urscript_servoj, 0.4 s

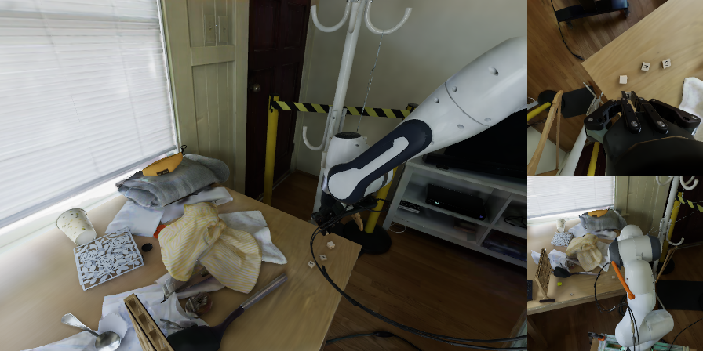R joints 31 29 -17 -120 13 147 11, 564 137 50, -1 -1 -100, 10 99 -1, 17. Camera 146 672 642, 72 -47 -52, -52 -85 5
servoj([0.5330, 0.5071, -0.2925, -2.0910, 0.2312, 2.5618, 0.2001])
rq_move(206)

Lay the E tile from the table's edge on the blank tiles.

servoj([0.5379, 0.4493, -0.2813, -2.2131, 0.2223, 2.6417, 0.1528])
rq_move(254)
